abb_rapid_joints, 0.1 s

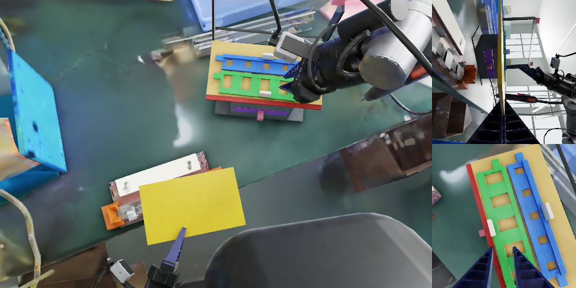R joints -62 -69 53 -102 -88 59 -105, 443 -158 187, 26 44 -86, 86 -51 0, 25. L joints 36 35 -41 -99 15 -49 14, 169 106 113, 89 -46 -1, 1 -1 100, 3. Camera 152 36 919, 24 -4 -97, -15 -99 0
T_ROB_R: MoveAbsJ [-61.7,-69.1,53.4,-102.0,-87.7,58.9,-104.8], vmax, fine, tool0;
T_ROB_R: g_MoveTo 24.9;
T_ROB_L: MoveAbsJ [36.3,35.4,-40.7,-99.3,14.7,-49.3,13.9], vmax, fine, tool0;
T_ROB_L: g_MoveTo 2.6;

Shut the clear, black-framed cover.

T_ROB_R: MoveAbsJ [-62.9,-71.2,52.8,-104.7,-85.9,59.6,-96.3], vmax, fine, tool0;
T_ROB_R: g_MoveTo 25.9;
T_ROB_L: MoveAbsJ [33.5,37.6,-39.7,-105.5,15.7,-42.1,12.3], vmax, fine, tool0;
T_ROB_L: g_MoveTo 0.0;
